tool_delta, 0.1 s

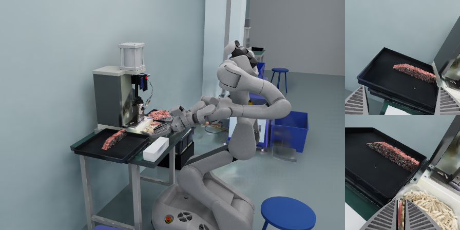R -109 770 1816, -87 48 8, -10 -34 93, 11. L -90 645 1554, -86 38 35, 23 -33 92, 119. Camera 825, 0 34 94, 100 0 0

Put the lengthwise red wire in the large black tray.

R495500499503506512501
